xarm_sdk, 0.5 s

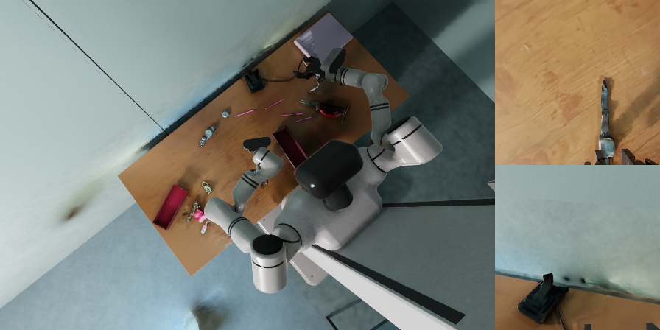R 425 -339 130, 79 19 -58, 25 -97 3, 64. L 201 53 30, -1 -1 -100, -52 -86 1, 26. Camera 118 199 1213, 12 -10 -99, -63 -77 0
right.set_servo_cartesian([425.3, -339.1, 130.3, 177.3, -54.3, 16.7])
right.set_gripper_position(850)
left.set_servo_cartesian([201.3, 52.8, 30.1, 179.4, 0.1, -31.2])
left.set_gripper_position(340)

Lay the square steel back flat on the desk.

left.set_servo_cartesian([208.3, 50.6, 20.4, 179.8, 0.0, -31.7])
left.set_gripper_position(335)
